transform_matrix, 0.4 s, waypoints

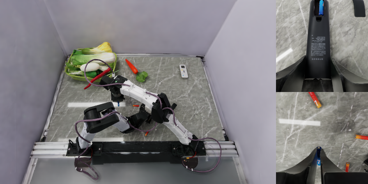R 292 122 85, 37 5 -93, 8 -100 -1, 9. L 240 -88 18, 73 -59 -34, -63 -78 0, 47. Camera -181 20 953, 52 -3 -85, -1 -100 2
right matrix: 0.923 0.085 0.375 0.292 0.073 -0.996 0.045 0.122 0.377 -0.014 -0.926 0.085; gripper: 0.009
left matrix: 0.268 -0.628 0.731 0.240 -0.214 -0.779 -0.590 -0.088 0.939 0.001 -0.343 0.018; gripper: 0.047

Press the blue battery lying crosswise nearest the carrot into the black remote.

right matrix: 0.793 -0.336 0.508 0.352 -0.267 -0.942 -0.206 -0.034 0.547 0.028 -0.837 0.108; gripper: 0.000
left gripper: 0.002
